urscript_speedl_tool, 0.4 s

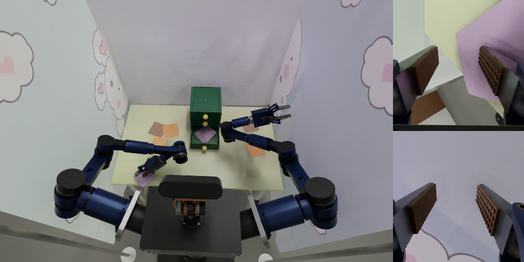R 457 939 694, 96 -27 9, 28 84 -46, 46. L -343 1248 475, -73 64 -24, 60 77 21, 45. Camera 1282, -1 85 52, 100 1 0

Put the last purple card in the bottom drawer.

speedl(in_tool([0.000, 0.000, 0.000, 0.00, 0.00, 0.00]), a=5) # right
rq_move(103) # right
speedl(in_tool([-0.017, -0.001, 0.001, 0.00, 0.00, 0.00]), a=5) # left
rq_move(102) # left
